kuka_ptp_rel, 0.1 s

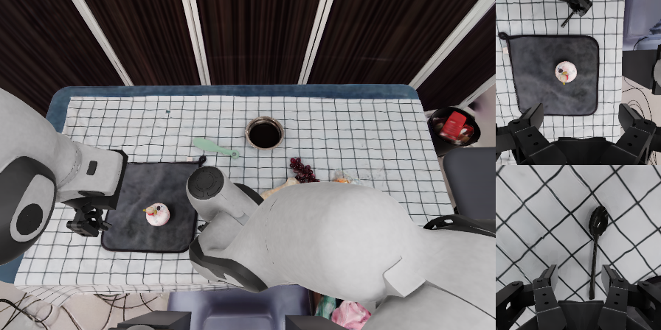R joints 15 16 23 -143 -17 157 138, 354 52 47, 0 -1 -100, -76 64 0, 52. L joints 0 -41 0 -154 0 112 45, 325 252 309, -2 0 -100, -100 1 2, 85. Camera 191 -25 842, 39 1 -92, 3 -100 1

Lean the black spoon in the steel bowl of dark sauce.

R: PTP_REL {A1 0.15, A2 -0.30, A3 0.11, A4 -0.50, A5 0.15, A6 0.38, A7 0.37}
R: GRIP(52.0)
